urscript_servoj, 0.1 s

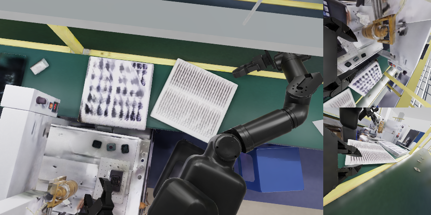R joints 88 -51 -54 -67 -68 21 93, 17 -616 66, 58 63 -52, 2 -65 -76, 26. L joints -4 44 4 -151 126 50 74, 363 129 198, 69 -39 -61, -23 -92 32, 94. Camera 193 -147 1158, 7 -14 -99, -89 -45 0
servoj([1.5371, -0.8830, -0.9401, -1.1716, -1.1824, 0.3630, 1.6268]) # right
rq_move(184) # right
servoj([-0.0664, 0.7730, 0.0638, -2.6305, 2.2047, 0.8658, 1.3000]) # left
rq_move(0) # left

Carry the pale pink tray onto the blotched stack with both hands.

rq_move(187) # right
servoj([-0.1598, 0.7203, -0.1276, -2.5795, 2.2050, 0.7545, 1.2686]) # left
